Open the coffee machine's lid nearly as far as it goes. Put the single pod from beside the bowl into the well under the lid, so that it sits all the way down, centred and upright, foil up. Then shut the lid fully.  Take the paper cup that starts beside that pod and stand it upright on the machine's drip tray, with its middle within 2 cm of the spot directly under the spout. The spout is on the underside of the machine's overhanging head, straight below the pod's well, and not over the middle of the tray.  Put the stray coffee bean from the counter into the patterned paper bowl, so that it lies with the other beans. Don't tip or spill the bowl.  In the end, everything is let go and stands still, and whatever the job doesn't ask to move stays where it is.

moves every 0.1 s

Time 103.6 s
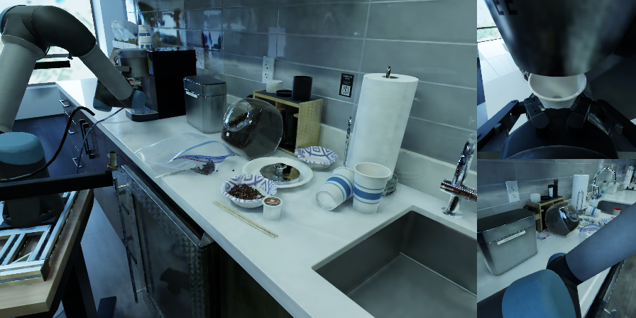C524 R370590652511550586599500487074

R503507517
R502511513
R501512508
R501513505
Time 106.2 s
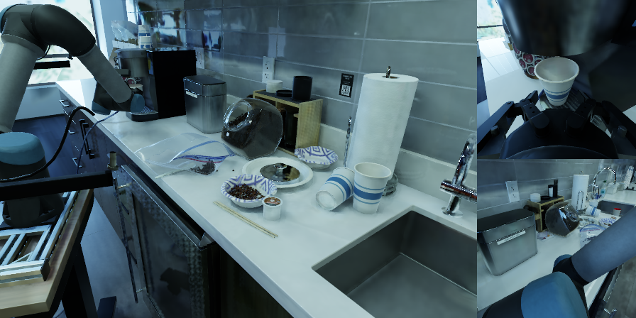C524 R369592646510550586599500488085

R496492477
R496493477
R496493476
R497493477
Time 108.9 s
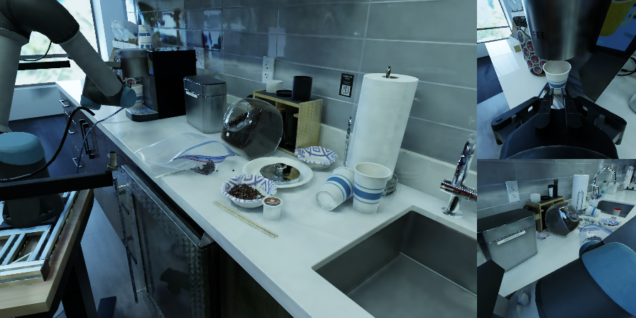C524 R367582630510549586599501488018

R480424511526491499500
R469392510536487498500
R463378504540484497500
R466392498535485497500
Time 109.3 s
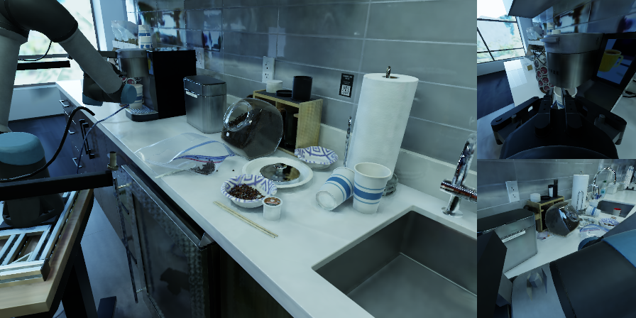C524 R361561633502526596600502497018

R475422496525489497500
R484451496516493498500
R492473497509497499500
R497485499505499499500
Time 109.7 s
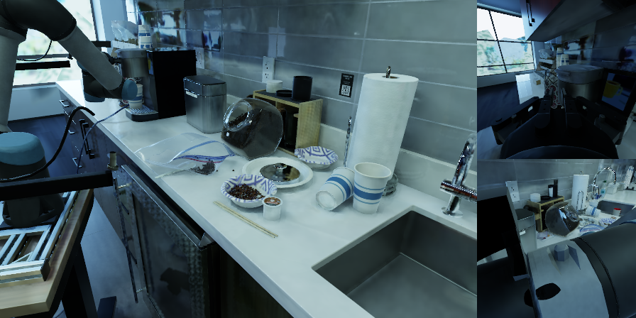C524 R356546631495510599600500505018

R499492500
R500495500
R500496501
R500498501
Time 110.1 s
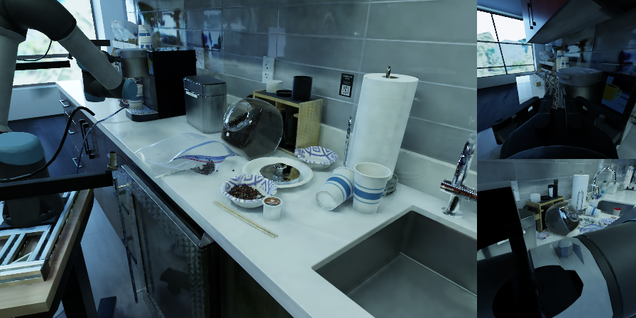C524 R356545631495508600600500505018

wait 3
R500502500
R500502500
R500502500
R500502500
hold
hold
R499501505
R499501511
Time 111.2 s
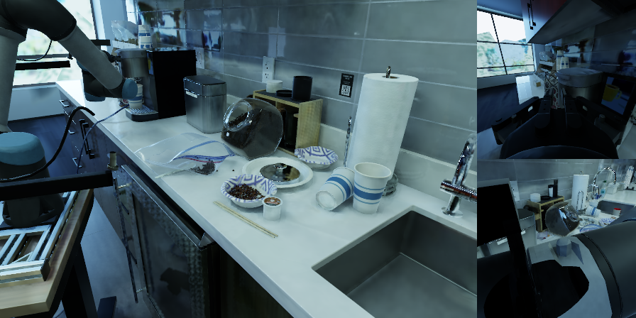C524 R356545632495508600600500505018

R499501516
R500500520
R500500521
R500500522
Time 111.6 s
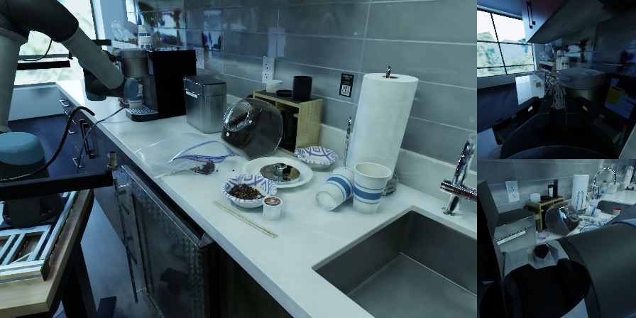C524 R356545636495509600600500505018

R500500520
R500500518
R500498514
R500496510
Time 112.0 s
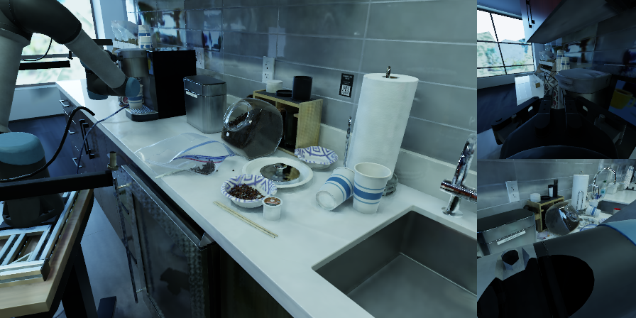C524 R355545640495509600600500505018

R500492507
R500488504
R500484502497500504500
R499480501495500508500
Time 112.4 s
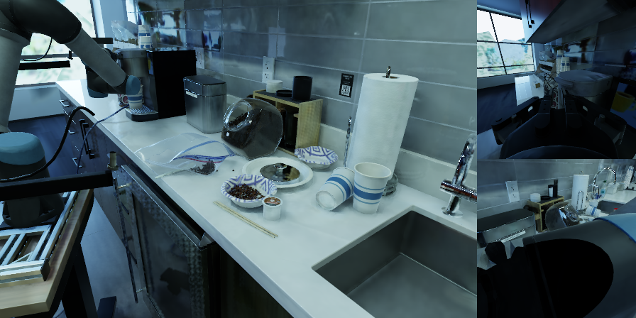C524 R355543641495510599600501505018

R499476500493500511500
R499474499492500514500
R500472499491500515500
R501471499491500515500
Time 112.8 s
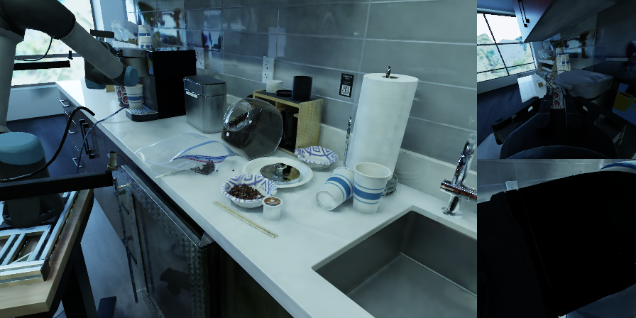C524 R355538642493517598599512505018

R502471500490500516500
R503471500490500516500
R504471501490500516500
R505470501491500516500
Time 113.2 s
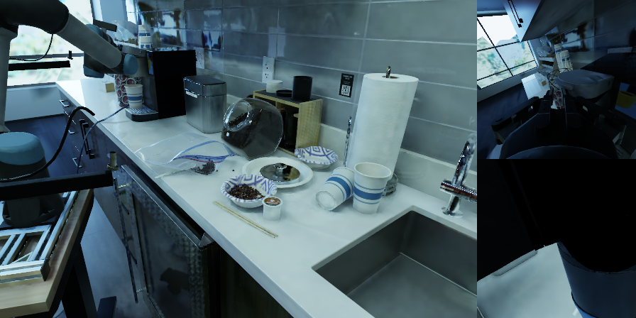C524 R355533642490525596597525503018

R506470502491500515500
R506471502491500515500
R507471503491501515500
R508471503490501516500
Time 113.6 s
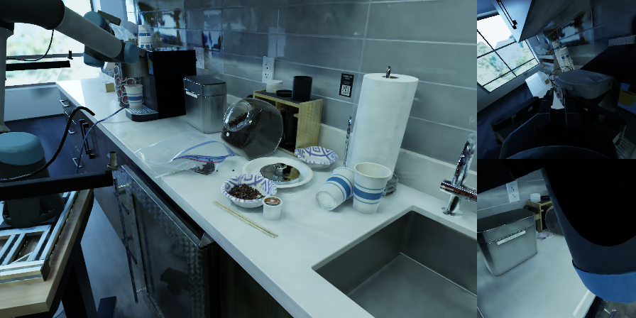C524 R356527643487532594593538500018

R509472504490501516500
R510472504490501516500
R511473504490500516500
R512473505491500515500
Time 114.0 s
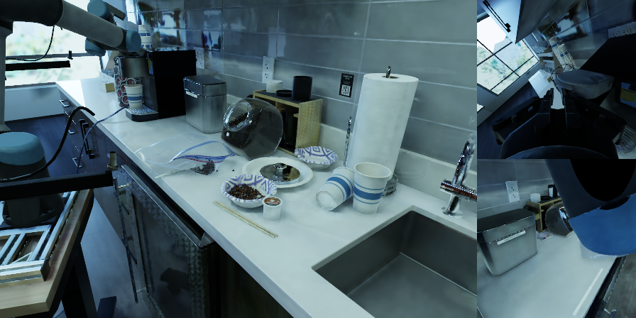C524 R358522644482538591587550496018

R512474505491500515500
R513474506491501515500
R514475506490501516500
R514476507490501516500
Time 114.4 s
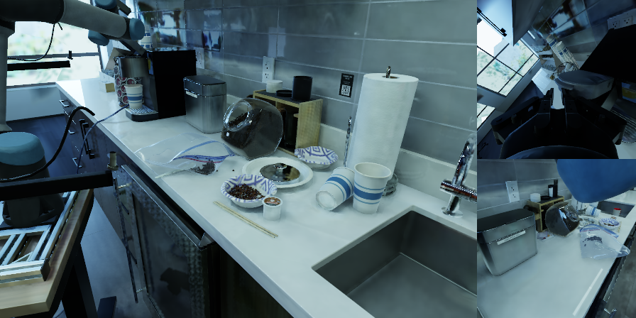C524 R360517645477543587580560491018

R515478508490500516500
R516479508490500516500
R516480509490500516500
R517481509490500516500
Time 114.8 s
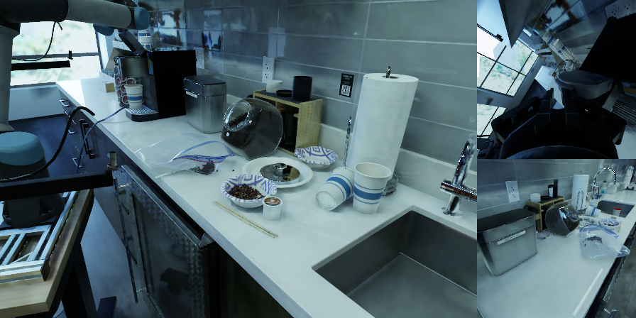C524 R363512647471548583571569485018

R517482510490501515500
R517483510490501515500
R516485509491501514500
R515487509492500513500
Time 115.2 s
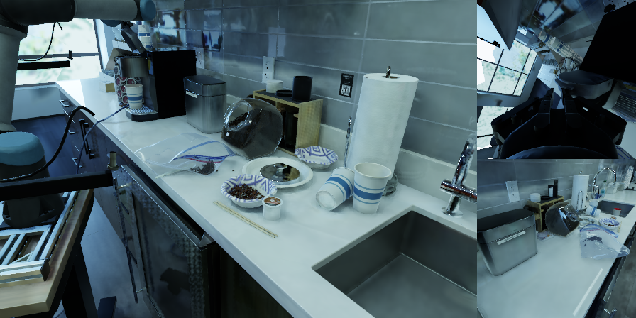C524 R366509649466551579563575479018

R513489507494500511500
R512491506495500509500
R510493505496500506500
R508495504497500505500
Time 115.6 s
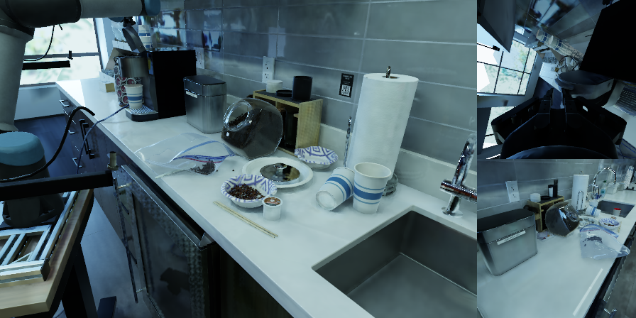C524 R369506651461552576556579475018

R506496503498500503500
R505497502
R504496497502501498500
R504495493504501494500
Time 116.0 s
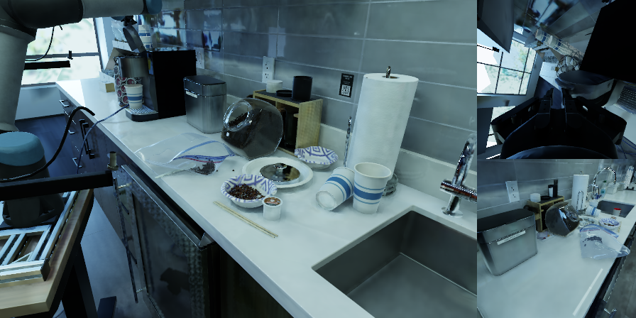C524 R369506652460552575555579474018

R504494491506501492500
R504493488507500491500
R503492488507500490500
R503492488506500491500
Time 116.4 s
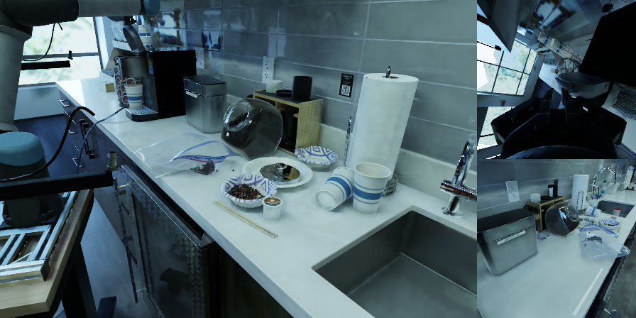C524 R370505649464551578560577478018

R503493489506500491500
R503493489505500492500
R503494490505501493500
R503494490505501493500
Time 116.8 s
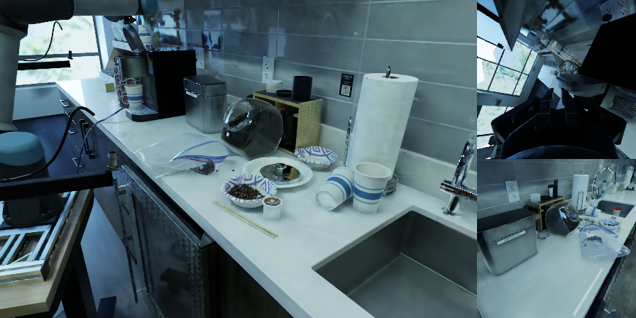C524 R370504647467550580565573481018

R503494491505501494500
R502494492504500494500
R502495493504500495500
R502495494503500495500
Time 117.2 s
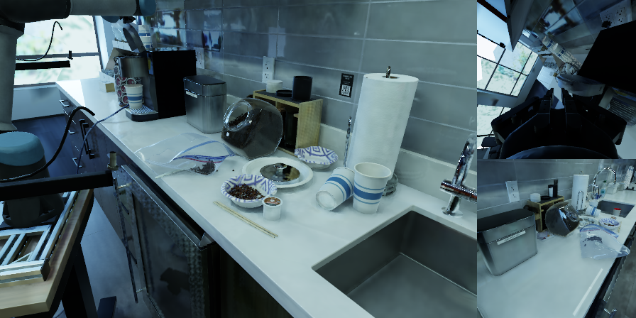C524 R370503645469549582568571483018

R502496494503500496500
R502496494503500496500
R502496495503500496500
R502496495503501496500
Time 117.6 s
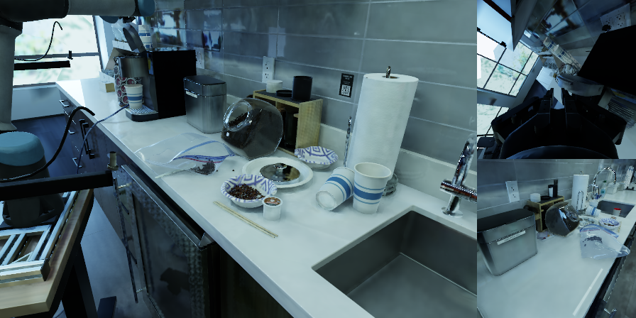C524 R370503644470548583571569485018

R503496495503501497500
R502496495502501497500
R502496495502500497500
R502496495502500497500
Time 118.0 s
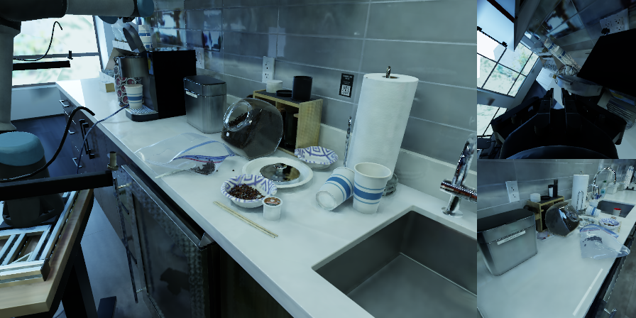C524 R370502644472547584572568486018

R502496495502500496500
R502496495503500496500
R502496495503500496500
R502496495502500497500
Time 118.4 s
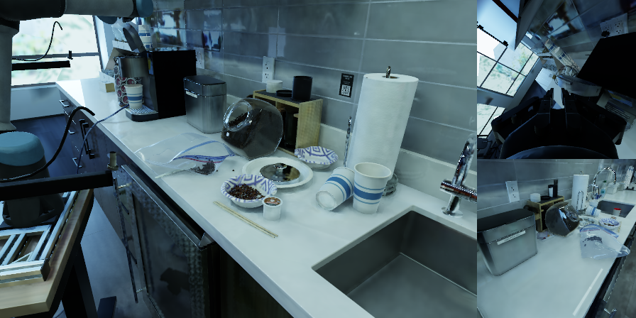C524 R371502643473546584574566487018

R502496496
R502497497
R502497498
R502498498
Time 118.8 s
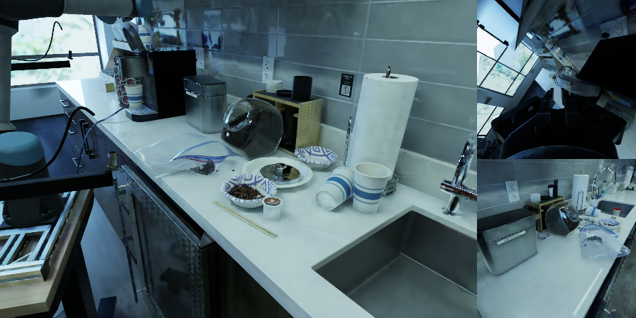C524 R371501642473546585575565488018

R502498498
R502498499
R501498499
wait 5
R510504498499503500500
R538514489496509500500
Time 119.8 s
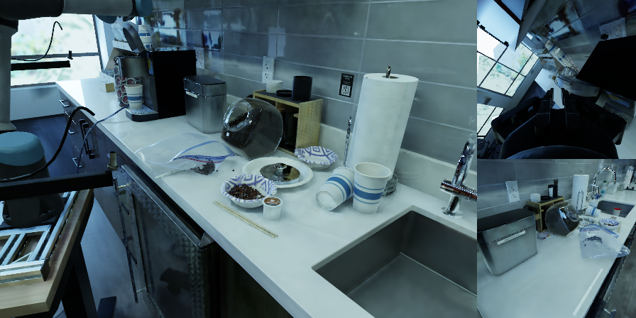C524 R372501642474546585575565487018

R580529472492518500500
R628547447486529500500
R613542451488526500500
R644556423483534500500
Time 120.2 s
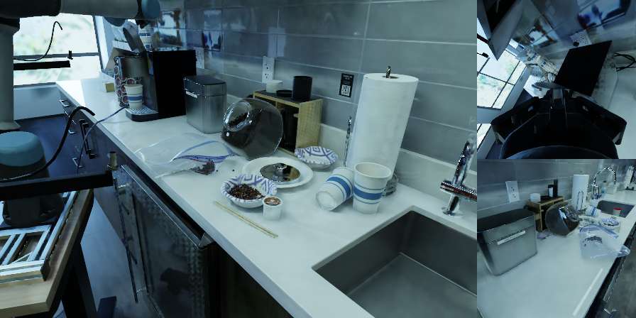C524 R396509633490553584571563468018

R609544437487526500500
R638559402481535501500
R605547420485527501500
R577535438489521501500
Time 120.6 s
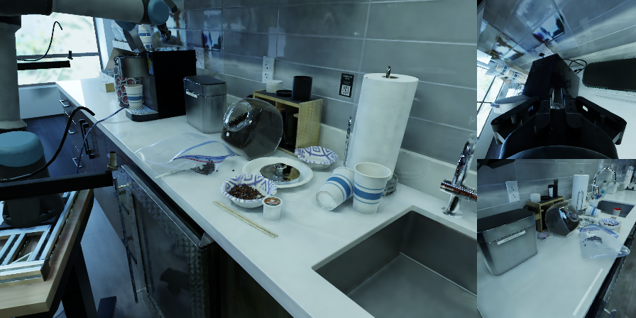C524 R426521615511564576560557444018

R599550401484529502500
R576540420487523502500
R605561366480535504500
R581549390484528503500
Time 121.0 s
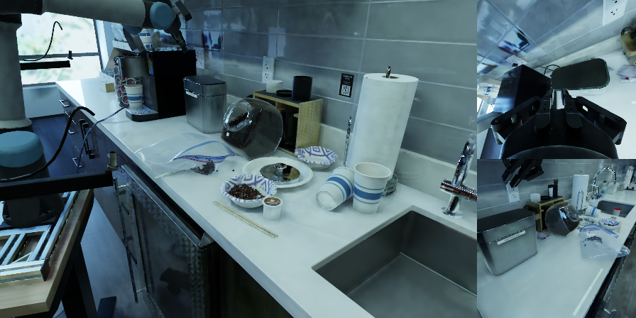C524 R448532594526573564545549426018

R559538414488522503500
R567551374483530504500
R550540399487523504500
R559558346480534506500
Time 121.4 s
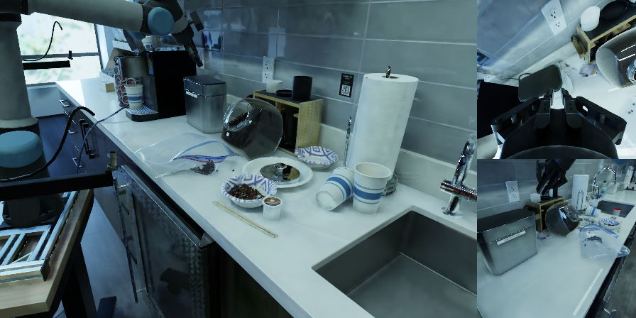C524 R465543568537580547526540412018

R543546376484527505500
R530535405488520504500
R526545373484526507500
R517535402488520506500
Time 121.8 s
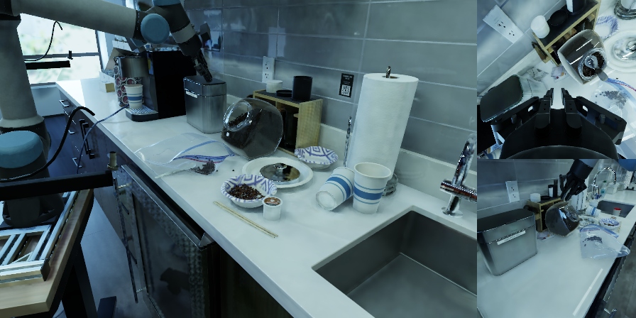C524 R475553539542587528505529404018

R513547361482528509500
R507537391486522507500
R498543368483527509500
R495532400488520507500
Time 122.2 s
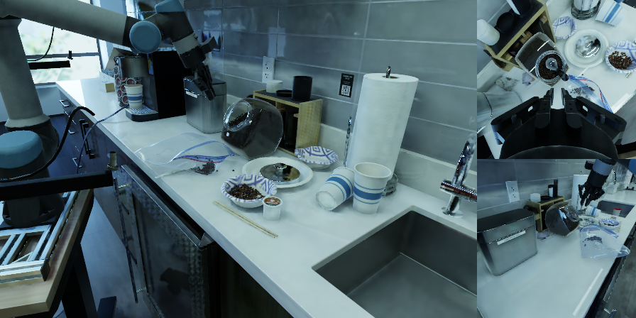C524 R478563510540591508483516403018

R487535390486522508500
R482533396487521508500
R481528412489518507500
R484520437492513506500
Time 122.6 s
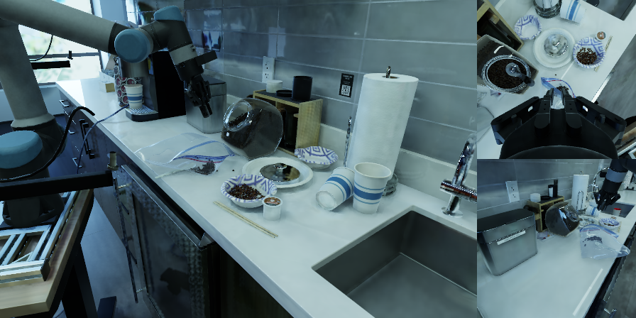C524 R475570486535593491466504406018

R489513462495508504500
R493507480498504503500
R496504491
R498503496
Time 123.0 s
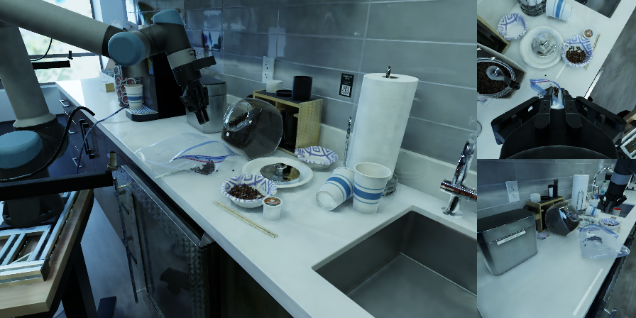C524 R474572479532594487461500408018

R499502498
R499502499
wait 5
R506506500500498502500
R519524499500492507500
